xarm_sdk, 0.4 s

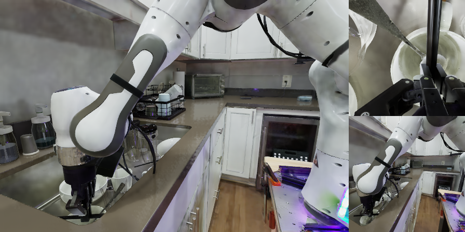R 616 232 -98, 0 0 -100, -43 90 0, 12. Camera 239 534 278, 35 -91 -23, -93 -36 0
arm.set_servo_cartesian([616.1, 231.5, -97.7, 179.9, 0.2, -154.3])
arm.set_gripper_position(116)

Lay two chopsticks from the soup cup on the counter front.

arm.set_servo_cartesian([623.3, 230.7, -34.4, 180.0, -0.2, -149.3])
arm.set_gripper_position(0)
